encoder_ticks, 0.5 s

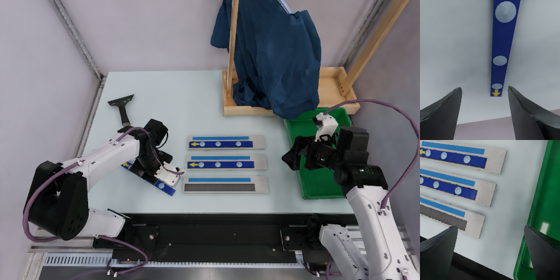R joints -5 45 38 -36 -27 -2, 226 -247 171, 69 40 -60, 28 -91 -29, 88. L joints -23 82 49 -55 -2 96, 231 252 70, 4 1 -100, -88 47 -3, 57. Camera -126 11 858, 51 2 -86, 1 -100 -2
1990,2556,2479,1639,1739,2030,88,1788,2985,2603,1423,2025,3135,57

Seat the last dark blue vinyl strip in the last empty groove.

1990,2556,2479,1639,1739,2030,88,1878,2965,2571,1405,2235,3262,58
